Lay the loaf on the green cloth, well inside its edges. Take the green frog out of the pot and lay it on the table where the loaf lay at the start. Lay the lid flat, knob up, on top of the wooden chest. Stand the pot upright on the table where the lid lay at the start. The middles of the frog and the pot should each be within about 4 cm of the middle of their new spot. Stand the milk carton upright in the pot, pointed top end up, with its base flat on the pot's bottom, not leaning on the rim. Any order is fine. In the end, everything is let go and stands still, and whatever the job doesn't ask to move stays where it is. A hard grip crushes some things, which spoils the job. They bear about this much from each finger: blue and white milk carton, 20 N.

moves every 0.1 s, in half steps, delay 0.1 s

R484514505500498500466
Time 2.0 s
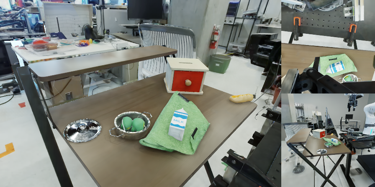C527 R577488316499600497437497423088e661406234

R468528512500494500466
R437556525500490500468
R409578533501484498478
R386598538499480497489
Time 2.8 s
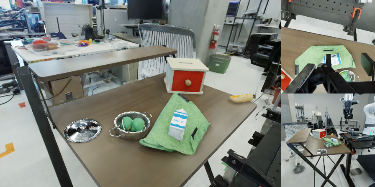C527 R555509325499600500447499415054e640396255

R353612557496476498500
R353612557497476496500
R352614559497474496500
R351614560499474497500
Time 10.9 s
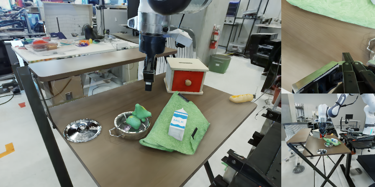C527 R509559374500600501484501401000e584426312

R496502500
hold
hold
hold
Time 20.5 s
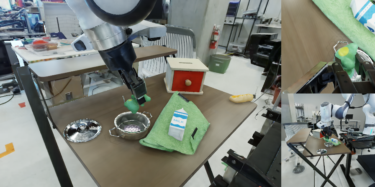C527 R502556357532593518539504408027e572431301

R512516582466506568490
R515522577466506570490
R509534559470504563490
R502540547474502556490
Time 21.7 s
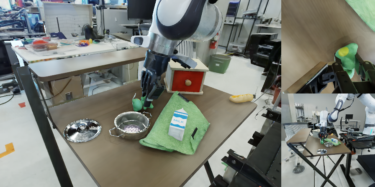C527 R508573374483598495530501405027e590434323

R485504503499496506490
R488502501499496506490
R490500501499496506490
R491500500497496505490
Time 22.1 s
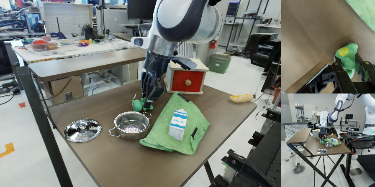C527 R508573374482598495530501405027e590435324

R491500500497496505490
R490498501497496505490
R490498501497496505490
R490498501497496505490
R490498501497496505490
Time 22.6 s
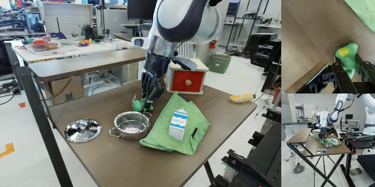C527 R507573374482598495531501405027e590435324

R492500502
R494500503
R494502503
R494502503
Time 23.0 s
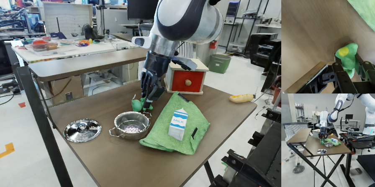C527 R507573374480598494532500405026e591435324

R494502503
R495500504
hold
hold
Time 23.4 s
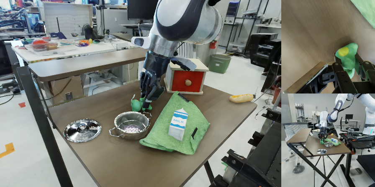C527 R506573374479598494532500405026e591435325

hold
hold
hold
hold
R501500498501500498530
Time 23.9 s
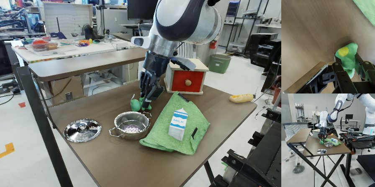C527 R506573375479598494532501405026e590436325

R501500498501500498530
R501500498501500498530
R503500499501500498521
R504500500501500498512
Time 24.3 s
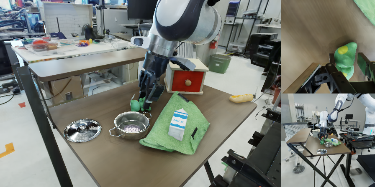C527 R506573374479598494532501405053e590436325

R504500500
R504500500
R504500500
R509480496
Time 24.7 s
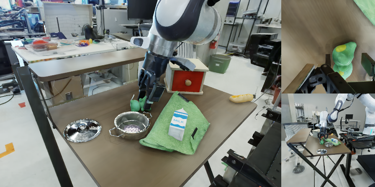C527 R506573374480598494532501405056e590435324

R515458490
R509422487
R504390480
R475388459499500493482
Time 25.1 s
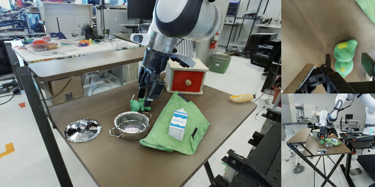C527 R505568375480598495533502406056e590433322

R448398440501502489482
R414434415501504485485
R390468406505504482495
R379498409507504479500
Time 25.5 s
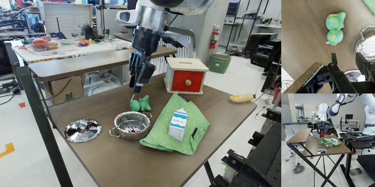C527 R493555364484599495533500406038e586428315

R375514416507504479500
R377530429509504480500
R380540440508504481500
R401554460509504484500
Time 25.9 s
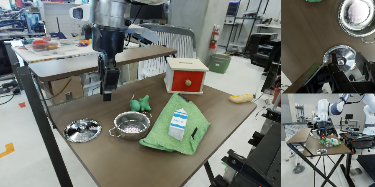C527 R475555348494600497534500406038e574433307

R416562475507506488500
R446562498505506491500
R470558513503506495500
R486540522504506497500
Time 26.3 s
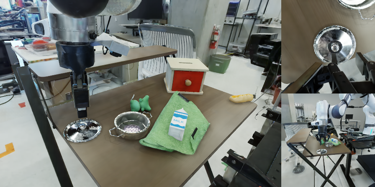C527 R465563341499600499534499406038e565442303

R494524524504504497500
R497510519
R497504514
R499502511
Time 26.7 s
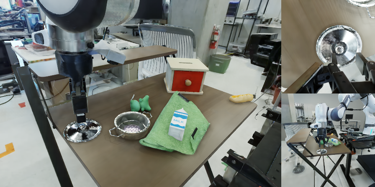C527 R464565343499600499534500406038e564446304

R499504511
R501506507
R500506504
R499504502
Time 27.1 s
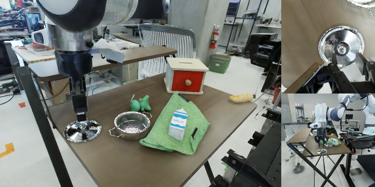C527 R464566344500600501533501406038e564447304

hold
hold
hold
hold
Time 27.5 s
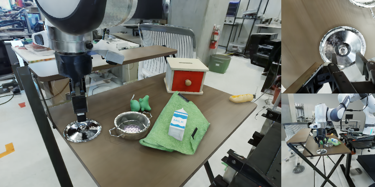C527 R464566345500600501533501405038e564448304

hold
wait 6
R496516500
R488532501
R488542501
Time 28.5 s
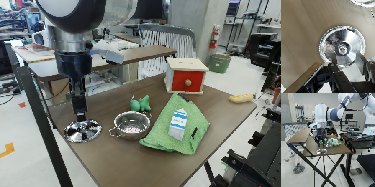C527 R464567344500600500532500405038e563449305

R487548502
R490542501
R493534501
R487522502
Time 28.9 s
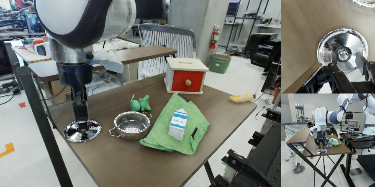C527 R465573344502600499532499405038e562452305

R485516503
R487510502
R491508500
R491506500
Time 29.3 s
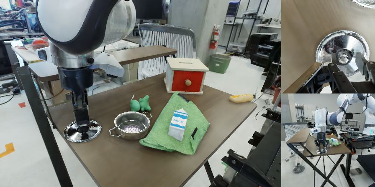C527 R465574344502600499532499405038e562453305

R491506500
R493506501
R493506501
R496506500
R498504499
